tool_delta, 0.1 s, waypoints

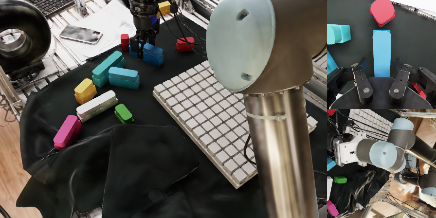R -50 679 762, 0 100 0, 52 0 86, 66. Camera 716, 1 80 60, 100 -2 0

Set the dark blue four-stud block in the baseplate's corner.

R500501500500500502460
